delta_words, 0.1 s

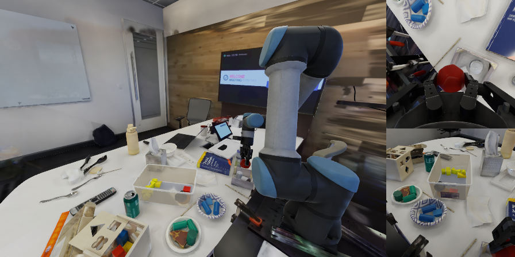R 335 487 754, -8 93 -37, -3 36 93, 53. Camera 645, 1 34 94, 100 -3 0

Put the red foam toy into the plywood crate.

R right 29 up 2 near 14 tipnear 2 cw 7 tipright 1 close 40
